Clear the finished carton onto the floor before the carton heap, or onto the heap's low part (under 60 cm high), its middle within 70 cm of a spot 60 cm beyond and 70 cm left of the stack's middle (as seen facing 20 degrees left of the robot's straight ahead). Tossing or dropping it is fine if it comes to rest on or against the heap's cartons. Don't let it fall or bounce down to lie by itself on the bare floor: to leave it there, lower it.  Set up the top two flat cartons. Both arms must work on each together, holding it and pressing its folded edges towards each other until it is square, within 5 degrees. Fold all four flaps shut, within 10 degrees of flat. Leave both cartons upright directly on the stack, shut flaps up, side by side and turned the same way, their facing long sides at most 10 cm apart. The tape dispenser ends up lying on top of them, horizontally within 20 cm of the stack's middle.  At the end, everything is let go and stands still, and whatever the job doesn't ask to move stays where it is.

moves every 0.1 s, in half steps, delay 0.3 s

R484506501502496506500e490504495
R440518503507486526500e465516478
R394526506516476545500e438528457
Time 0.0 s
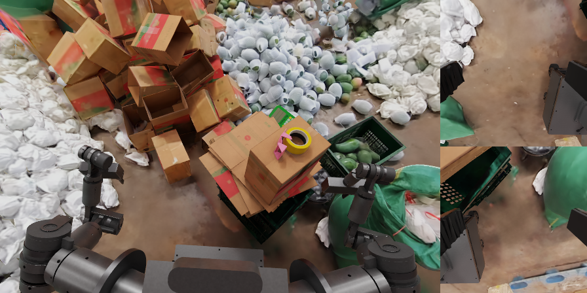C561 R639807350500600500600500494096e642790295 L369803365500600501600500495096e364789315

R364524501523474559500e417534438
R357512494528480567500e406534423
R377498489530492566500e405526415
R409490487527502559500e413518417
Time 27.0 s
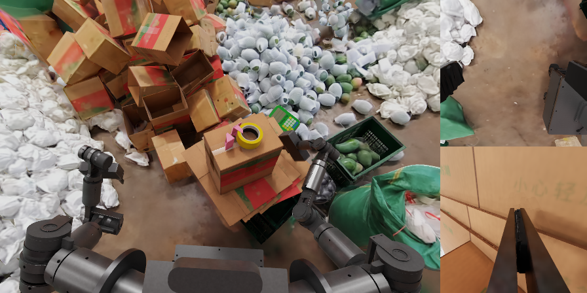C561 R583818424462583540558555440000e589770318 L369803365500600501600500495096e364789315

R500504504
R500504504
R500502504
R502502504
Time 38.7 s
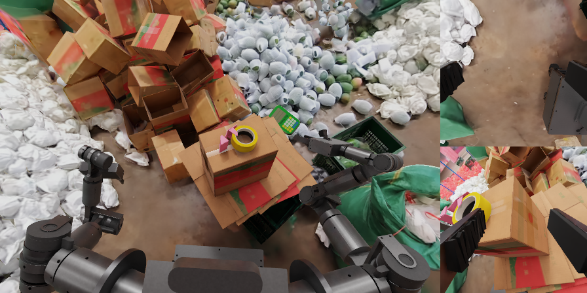C561 R580723383438550560576555534058e594757332 L369803365500600501600500495096e364789315

R405500491501494480500e465496490
R393502488503494478500e461498486
R383506482505496476500e459498484
R378508475509496473500e457498482
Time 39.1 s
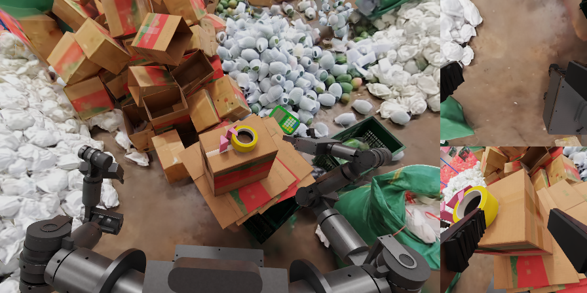C561 R565723382442557558581546536058e588756330 L369803365500600501600500495096e364789315

R380508468513496473500e459496482
R386510466515496475500e461496484
R394512464517498477500e465496484
R406512463517498479500e467496486
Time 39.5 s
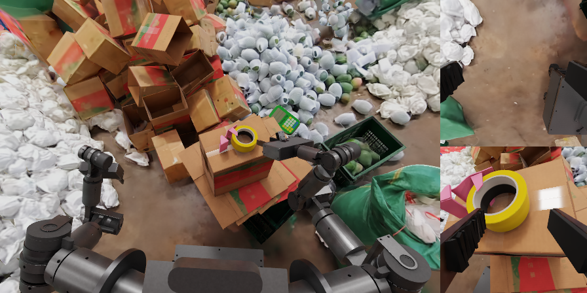C561 R538725377453564561588527540058e579755327 L369803365500600501600500495096e364789315

R420510466517498481500e471494488
R436508471515498485500e477496489
R455506476511498489500e486498493
R473504485508500494500e492498496
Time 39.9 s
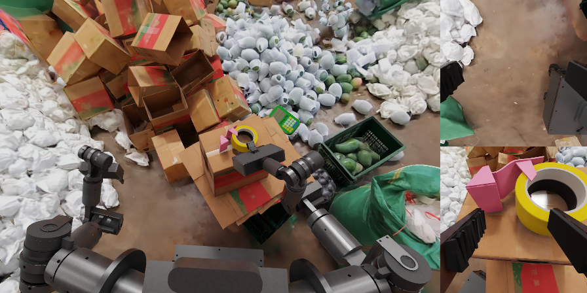C561 R517727369462562568590507543058e573755324 L369803365500600501600500495096e364789315

R490502497e498500498
hold
hold
hold
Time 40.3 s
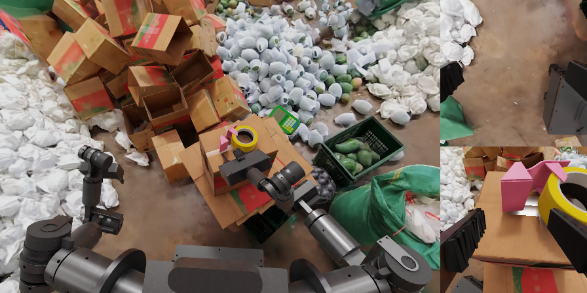C561 R511728366465560572590500544058e570754323 L369803365500600501600500495096e364789315

hold
R497504510
R491508521
R489510521498498500500
R489510519
R491508519e495512486
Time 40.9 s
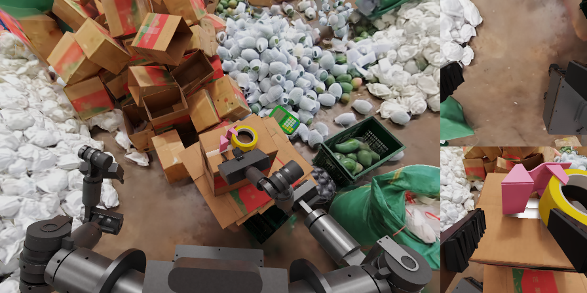C561 R509729369465560572590500544058e570755322 L369803365500600501600500495096e364789315

R493508516e493512484
R493508512
R495506512
R495504512500498500500
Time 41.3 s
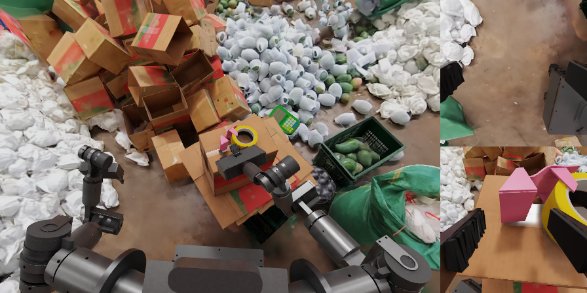C561 R508730373464560571589500545058e570756321 L369803365500600501600500495096e364789315

R495504512
R497506510e495508488
R496506508e493508486
R494504506
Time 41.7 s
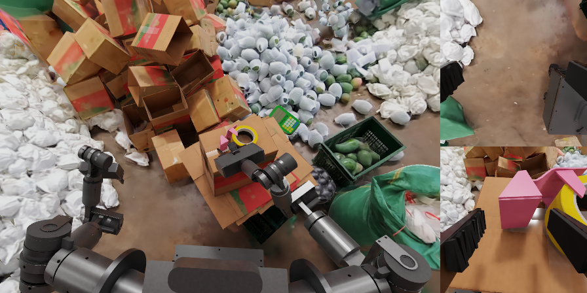C561 R506732376464560571589500545058e570757320 L369803365500600501600500495096e364789315

R496502508
R496502506
R498504506
R498504506
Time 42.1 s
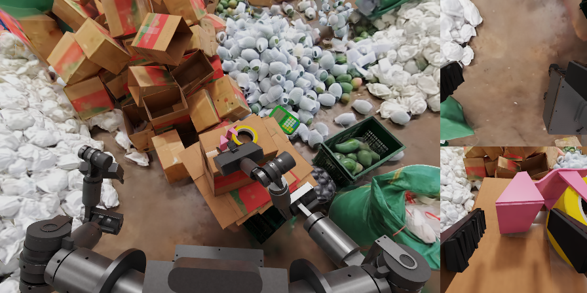C561 R505732377464560571589500545058e569758320 L369803365500600501600500495096e364789315

R498502504
R498502504
R498502504
R498502504
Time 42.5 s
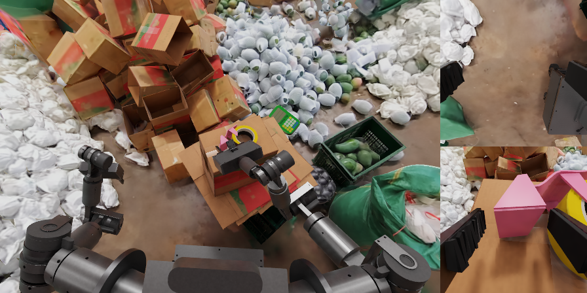C561 R505733378464560571589500545058e570758320 L369803365500600501600500495096e364789315

R498502504e493506490
R498502504e493506490
R496502502
R498502502
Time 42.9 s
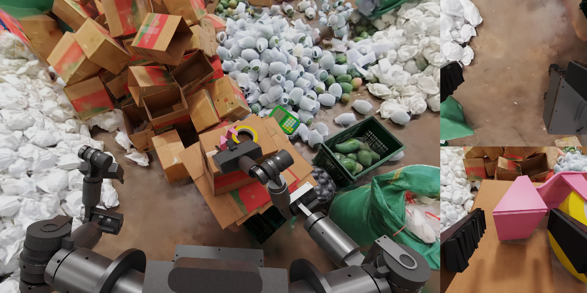C561 R505733380464560571589500545058e569758319 L369803365500600501600500495096e364789315

R498502504500498500500
R498502504
R498502504
R498500504
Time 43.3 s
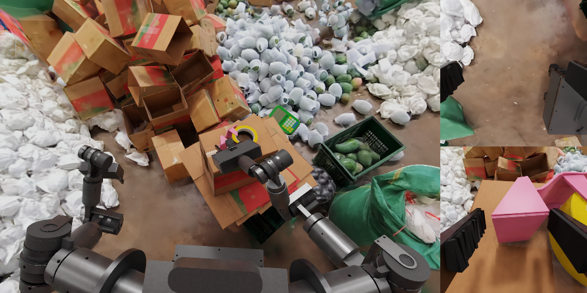C561 R504734380463560571589500546058e569758318 L369803365500600501600500495096e364789315

hold
hold
hold
hold
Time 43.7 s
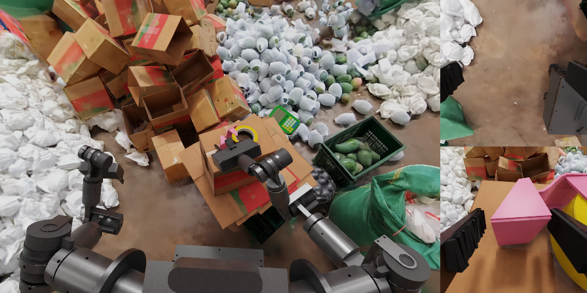C561 R504734381463560571589500546058e569758319 L369803365500600501600500495096e364789315

R500500500500500500460
R500500500500500500460
R500500500500500500462
R500500500500500500462
R500500500500500500462
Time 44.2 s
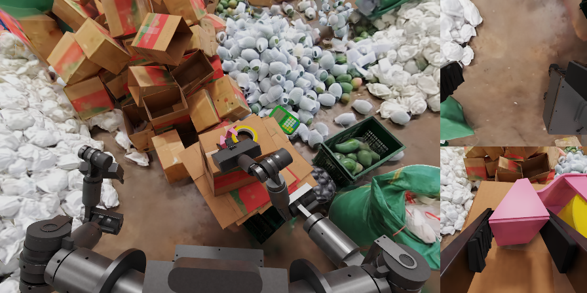C561 R504734381463560571589500546039e569758319 L369803365500600501600500495096e364789315

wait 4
R500460500510500505490
R500420500519500509490
R500450500510500505490
R500490500
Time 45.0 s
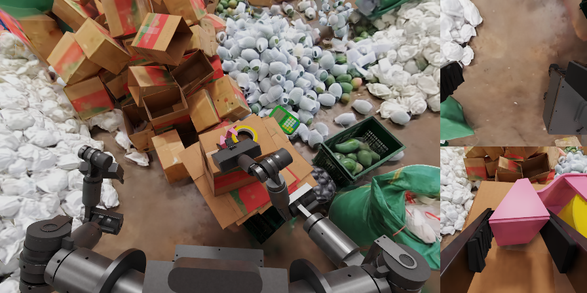C561 R504730381462557573589500546039e569758319 L369803365500600501600500495096e364789315

hold
hold
R502500502e502500502
R510504505498498500490e513502509
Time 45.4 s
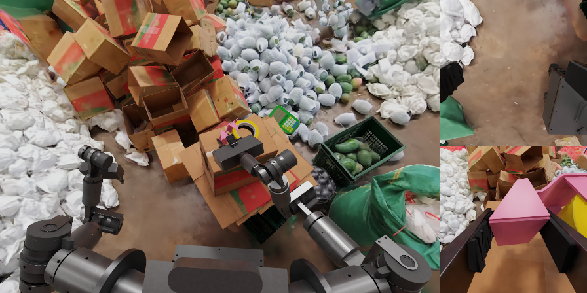C561 R504724381461553575589500546039e569756321 L369803365500600501600500495096e364789315

R525508509494494502490e525504517
R539510512492492502490e537506522
R551510513490490503490e550506527
R563506515490488505490e562508533
R573502512492488506490e572508532
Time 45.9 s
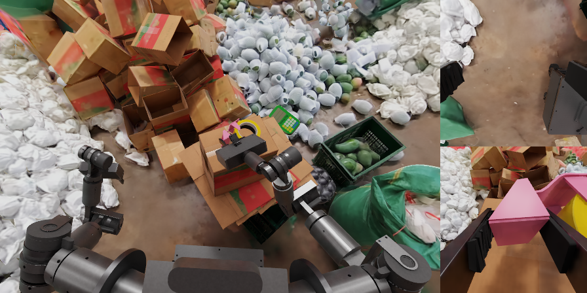C561 R510726382456556570586504551039e576757325 L369803365500600501600500495096e364789315

R583498508494486506490e580508532
R592492503496484506490e586506531
R598486497498484506490e590504529
R602482488500484504490e593500525
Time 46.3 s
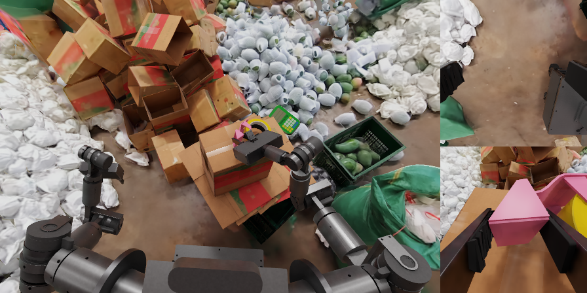C561 R523726384447558562580511559039e589758330 L369803365500600501600500495096e364789315

R605478480504482504490e595498521
R605476474506482504490e597498515
R602476468508484502490e593496511
R598478465512486499490e588494505
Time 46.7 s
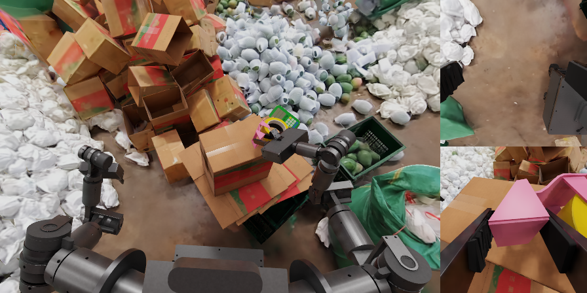C561 R545722380436555553570513570039e609758336 L369803365500600501600500495096e364789315

R590480461512486497490e582494502
R580484462510488497490e572492498
R568486466510490497490e562494497
R554490469510492495490e552494495
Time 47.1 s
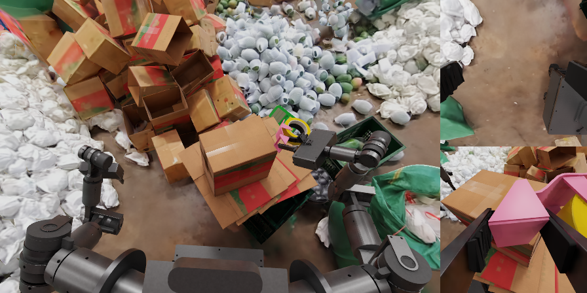C561 R566717371429552548560508580039e627757337 L369803365500600501600500495096e364789315

R541494478508496496490e538496496
R523496489e520498497
R508498496e508500498
hold
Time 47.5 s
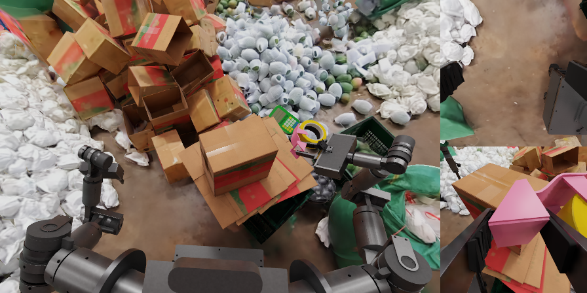C561 R578715365428550547555501583039e638756337 L369803365500600501600500495096e364789315

hold
hold
hold
R500504502500498500490e502506496
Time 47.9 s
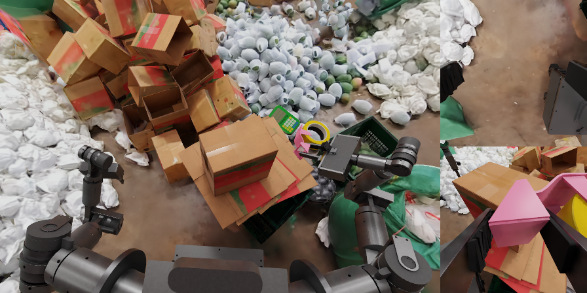C561 R579715364428550548555500583039e640756336 L369803365500600501600500495096e364789315

R500516506500494500490e505518488
R503532512498492498490e509532475
R505548518496488498490e512542467
R507564522496486498490e516552455
R511580523496486498490e519558445
R515594525496486498490e522562435
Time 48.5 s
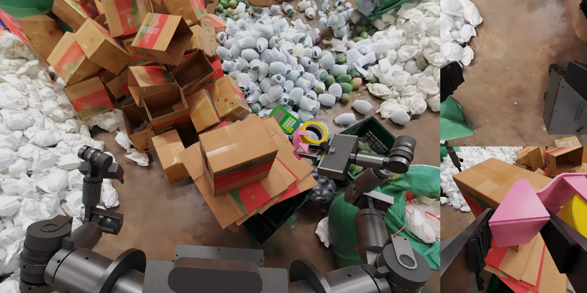C561 R579721367425551542549500587039e642762331 L369803365500600501600500495096e364789315

R521608525496486498490e526562426
R527620523496488498490e530560418
R533630518496490498490e531556414
R541640512498490498490e531550410
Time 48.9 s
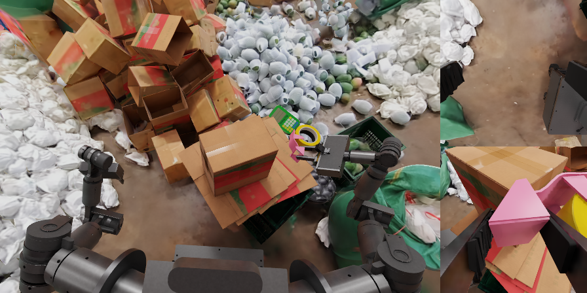C561 R583741373421553532539502592039e647774318 L369803365500600501600500495096e364789315

R546644503498492496490e533542408
R550642495498496494490e533532412
R551638487500496494490e531526416
R551628479500496494490e530518424
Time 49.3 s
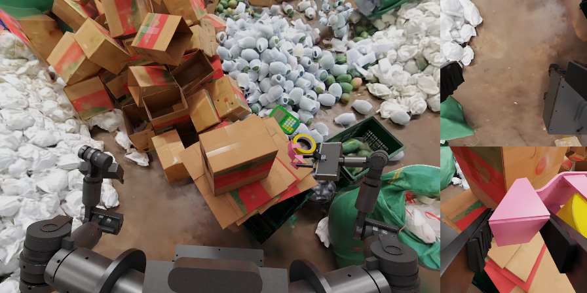C561 R591771376420555526532502595039e654785299 L369803365500600501600500495096e364789315

R549612477498498494490e526512434
R541592478498498494490e521506449
R531568480500498494490e516504461
R519538487e509502477
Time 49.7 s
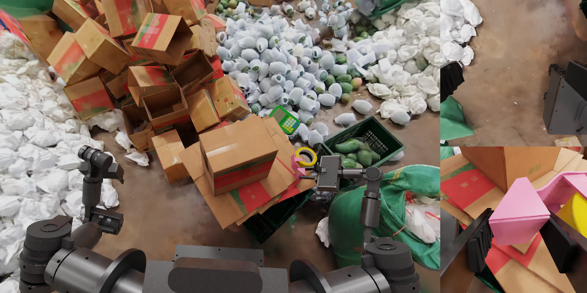C561 R602799373422558524530501595039e660789284 L369803365500600501600500495096e364789315

R508512494e504500492
R500502500
hold
hold
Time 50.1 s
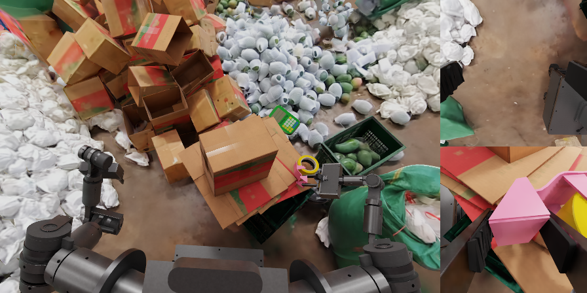C561 R607808370424560523529500596039e662790277 L369803365500600501600500495096e364789315

hold
R500504500
R500508500
R500508500
R500508500
R500508498
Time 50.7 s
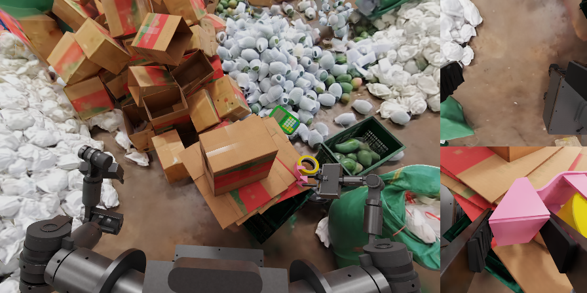C561 R607809370424560524529500596039e662790277 L369803365500600501600500495096e364789315

R500508498
R500506500
R500504500
R500504500
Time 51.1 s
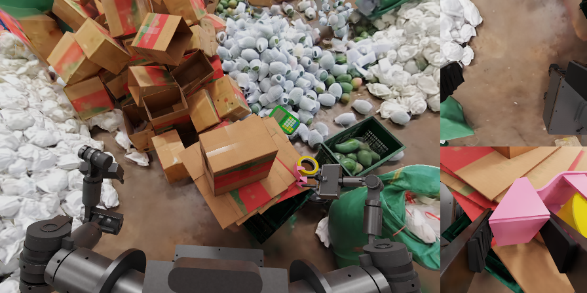C561 R607811370424560523529500596039e662790276 L369803365500600501600500495096e364789315

R500506500
R500506500
R500504500
R500504500
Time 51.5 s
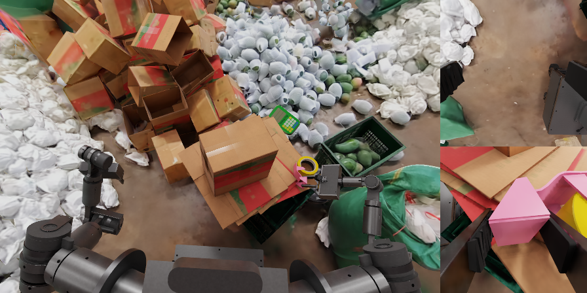C561 R607812370424560524529500596039e662791276 L369803365500600501600500495096e364789315

R500506500
R500506498
R498504498
R498504500
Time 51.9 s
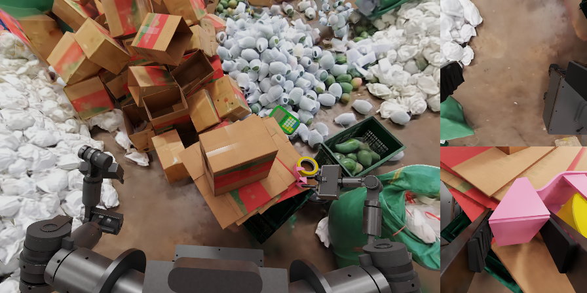C561 R607813370424560523529500596039e662791276 L369803365500600501600500495096e364789315

R500504500
hold
hold
hold
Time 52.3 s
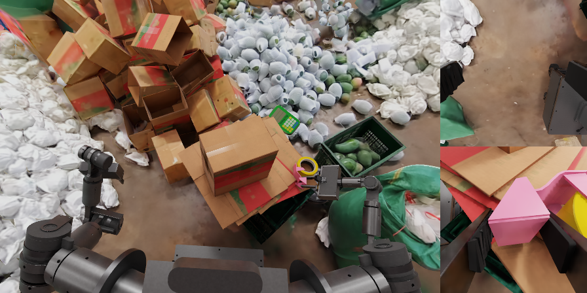C561 R607813370424560523529500596039e662791276 L369803365500600501600500495096e364789315

hold
R500502500500500500518
R500502500500500500518
R500502500500500500510
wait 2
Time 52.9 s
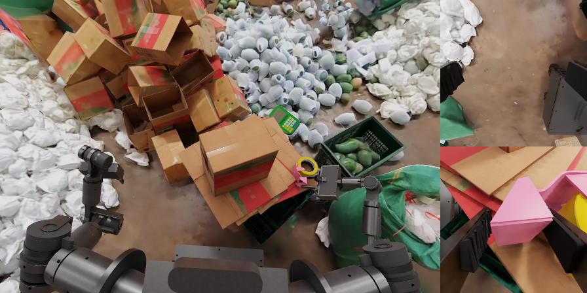C561 R607813370424560524529500596058e662791276 L369803365500600501600500495096e364789315

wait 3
R526474491
R551450483
R561444485
R561444485
R536470492
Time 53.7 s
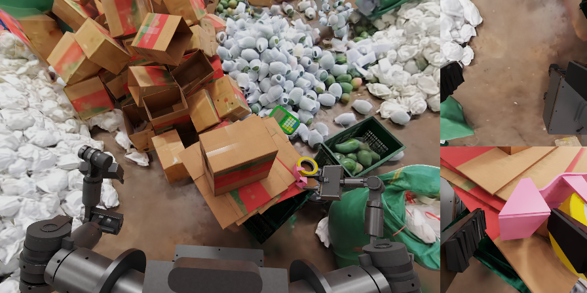C561 R612808368423560523529500596057e665789275 L369803365500600501600500495096e364789315

R508494500
hold
hold
R498500502498502502500e498502500
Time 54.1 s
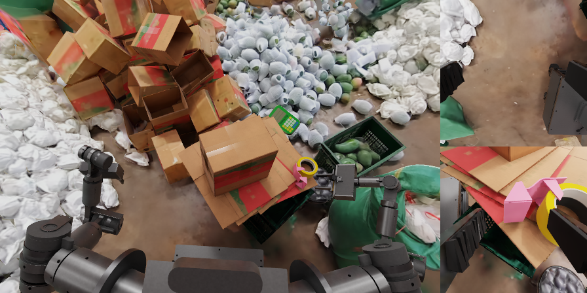C561 R620801366424560524529500596057e671786275 L369803365500600501600500495096e364789315

R490498509494508506500e488506503
R479494519491514511500e476512507
R467492528487518519500e465516512
R458490534481522525500e455520512
R450486539475526527500e447520517
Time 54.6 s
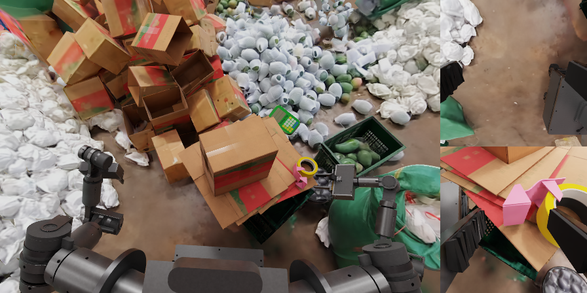C561 R618801368422558525535505594057e668788275 L369803365500600501600500495096e364789315

R444482545474528531500e437522517
R438480547470528538500e429522518
R434478548466528542500e423520518
R431476550464528542500e419518518
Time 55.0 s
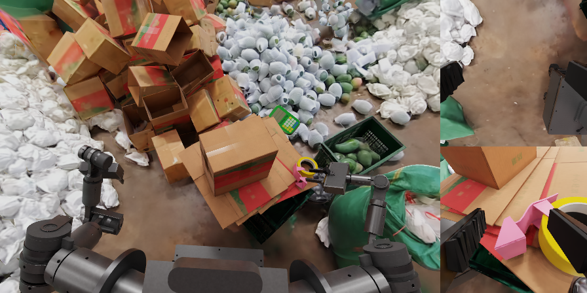C561 R607798377417546533549530582057e656792279 L369803365500600501600500495096e364789315

R429474548462526544500e419514518
R428472546460522546500e417508519
R428472542460520544500e417504519
R430470540460516544500e421502516
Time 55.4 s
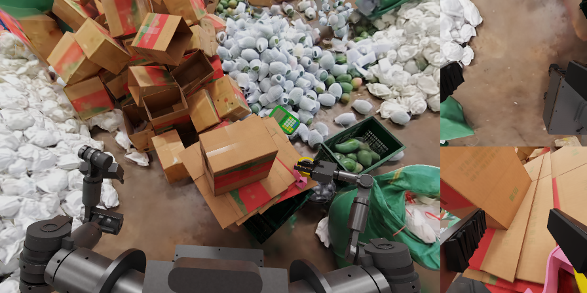C561 R593793388413528541548567557057e640795283 L369803365500600501600500495096e364789315

R434470536462512542500e425496516
R438472531464512538500e429496512
R441474527468508536500e436494509
R449478521474506531500e446492509
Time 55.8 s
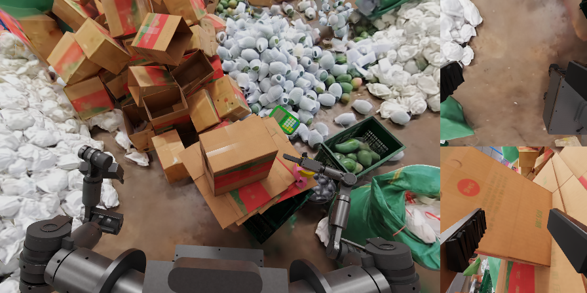C561 R578786397412512547526593527057e623796286 L369803365500600501600500495096e364789315

R461482516477504523500e456494506
R471486512483502517500e470494506
R482490507491502511500e484496503
R494498502e494498500
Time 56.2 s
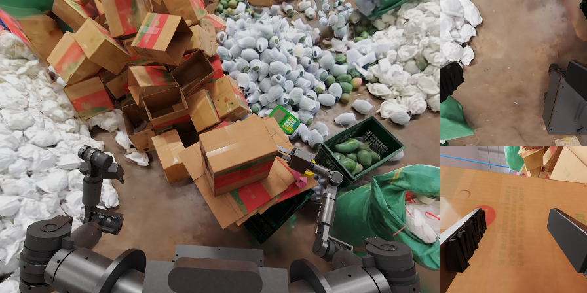C561 R567782402413502550505600504057e611795288 L369803365500600501600500495096e364789315

hold
hold
hold
hold
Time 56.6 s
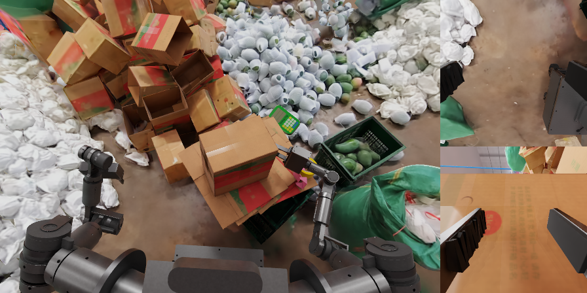C561 R565781403414500550500600500057e608794288 L369803365500600501600500495096e364789315

L500500504502500502500e500500500
L503500514504502506500e500500500
L505500526509506512500e500498502
L510498540515508517500e500498502
L515496549519512523500e500496502
L519492559523516527500e500496502
L528488567528520531500e502496504
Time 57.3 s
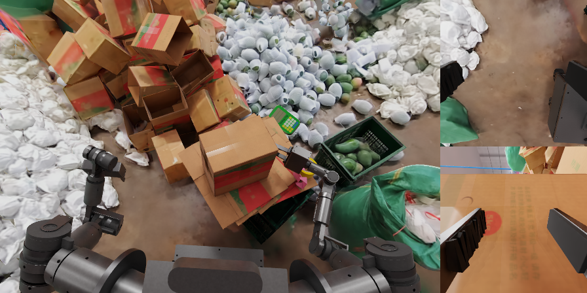C561 R565781403414500550500600500057e608794288 L370803371491599509599509493096e364789316

L538480572532524532500e502496502
L552472573536528534500e504496504
L568466570538534538500e504496502
L588460565540540540500e506498502
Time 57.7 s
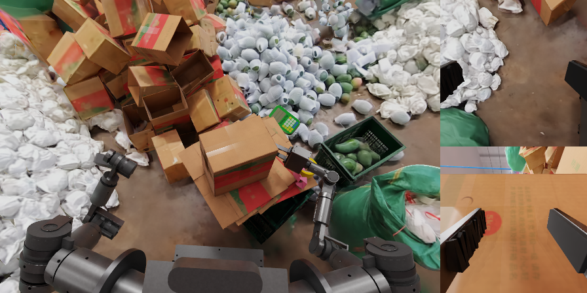C561 R565781403414500550500600500057e608794288 L378799389470588537591538482096e364788317

L609454554540546540500e508498502
L628452537540550538500e508498502
L647454518542552538500e508500500
L660460495540554538500e510500497
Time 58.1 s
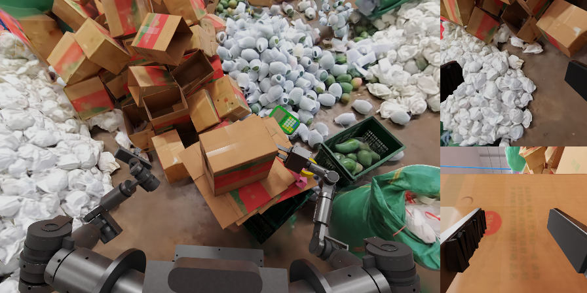C561 R565781403414500550500600500057e608794288 L396790402465564569570567474096e366787317

L669468471536556534500e510502497
L669476447536556532500e508502496
L662486427534554530500e506502496
L650498414527550527500e506502496
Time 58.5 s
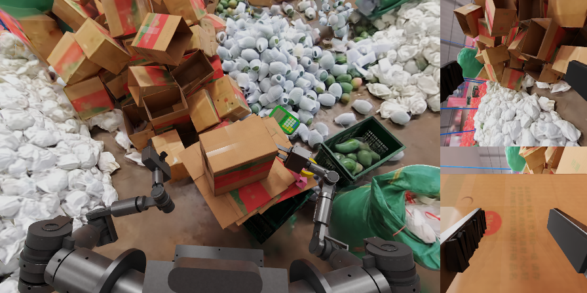C561 R565781403414500550500600500057e608794288 L432780401487529595537590477096e368787317

L629506407525546523500e506502496
L607510410521540521500e502502496
L584514421517532517500e504502496
L559512439513524509500e502502496
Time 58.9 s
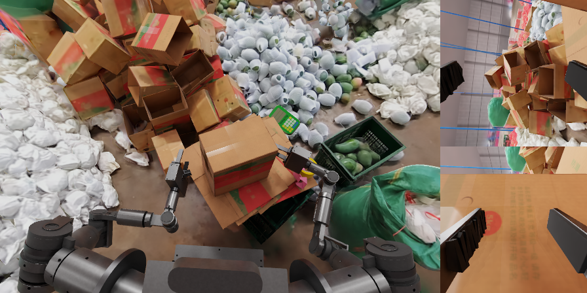C561 R565781403414500550500600500057e608794288 L466778383523507597510599491096e370788316

L530508464506512506500e500502498
L509502487e500500500
hold
hold
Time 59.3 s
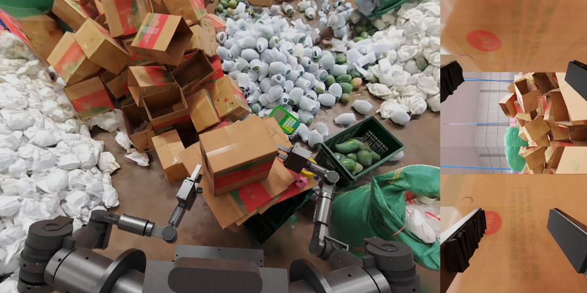C561 R565781403414500550500600500057e608794288 L479781370540500592500600500096e370788315

hold
hold
R494500498500500500539 L504500502
R490500497500500500539 L510500505
R490500495500500500514 L510500505
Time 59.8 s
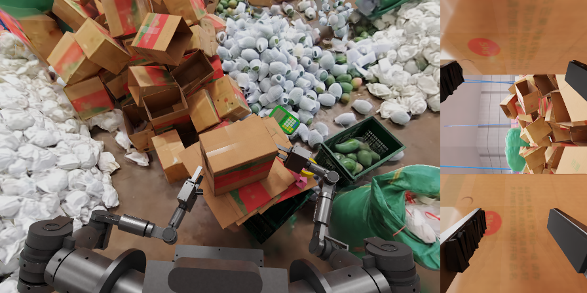C561 R565781403414500550500600500057e608794288 L479781370540500592500600500096e371788315

R490500495 L508500504
R490500497 L508500504
R492500496 L508500504
R494500496 L508500502
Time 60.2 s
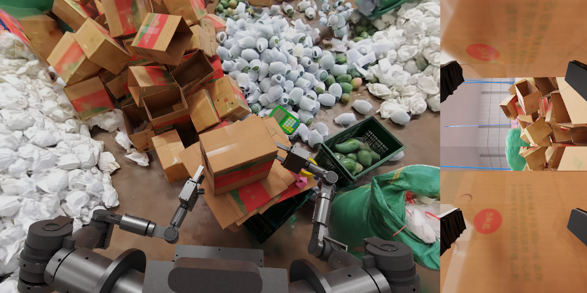C561 R563780402414500551500600500096e607794288 L481781370540500592499600500096e372788316

R494502498 L506498502
R494502498 L504498502
R494500496 L504500502
R494500496 L506500502
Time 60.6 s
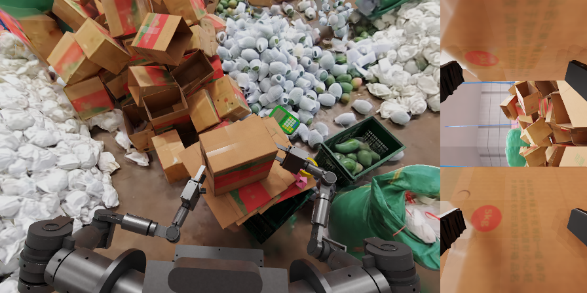C561 R561780402414500551500600500096e606794287 L483781371540500592499600500096e374788316

R496500498 L506500502
R496500498 L504500502
R494500498 L504500502
R494500498 L504500502
